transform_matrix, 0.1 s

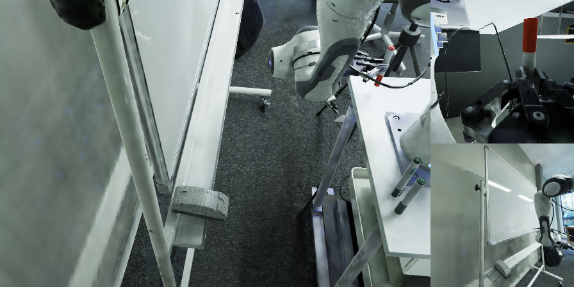R 114 -216 178, -95 -26 -16, 26 -97 1, 17. Camera 513 692 846, 6 -65 -76, -100 -9 0
matrix: 0.159 0.261 -0.952 0.114 0.035 -0.965 -0.259 -0.216 -0.987 0.008 -0.162 0.178; gripper: 0.017

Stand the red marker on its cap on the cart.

matrix: 0.156 0.262 -0.952 0.126 0.024 -0.965 -0.262 -0.219 -0.988 0.018 -0.157 0.170; gripper: 0.000
